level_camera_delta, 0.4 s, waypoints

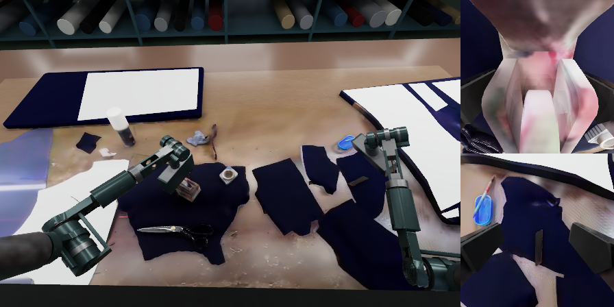R 566 703 506, 55 79 28, 44 1 -90, 80. L -203 812 461, 0 100 0, 49 0 87, 80. Base. Head 0 52. Camera 844, 0 79 62, 100 0 0

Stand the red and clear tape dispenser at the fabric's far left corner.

R500500500500500500499 L501500501501500500468 B500500500
